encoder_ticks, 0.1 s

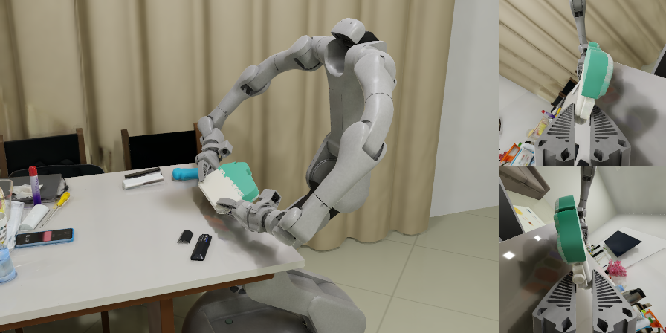R joints -40 -63 -91 -59 -23 69 -29, 453 -147 72, 35 92 -18, 59 -7 80, 38. L joints 34 57 99 -63 16 -64 24, 456 66 71, 26 -95 -18, -61 -2 -79, 38. Camera 969 1680 827, -33 -88 -34, -94 35 0
1596,1333,1007,1377,1790,2838,1712,38,2434,2696,3171,1333,2232,1318,2316,38

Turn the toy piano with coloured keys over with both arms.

1584,1336,1056,1363,1659,2782,1628,36,2443,2688,3125,1332,2372,1363,2401,34
